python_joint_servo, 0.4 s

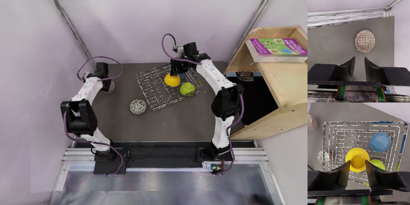R joints 18 118 113 -42 -17 -1, 487 -92 197, 51 48 -71, 50 -84 -22, 52. L joints 2 98 78 -39 -30 -72, 419 376 146, 41 51 -75, 91 -23 34, 31. Camera -111 19 854, 49 3 -87, 0 -100 -4
right.servo_j([0.321, 2.061, 1.964, -0.738, -0.290, -0.018])
right.gripper.move(0.052)
left.servo_j([0.034, 1.710, 1.353, -0.681, -0.524, -1.256])
left.gripper.move(0.031)

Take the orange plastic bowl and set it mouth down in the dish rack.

right.servo_j([0.345, 2.025, 1.884, -0.656, -0.168, -0.123])
right.gripper.move(0.034)
left.servo_j([0.068, 1.808, 1.406, -0.708, -0.633, -1.286])
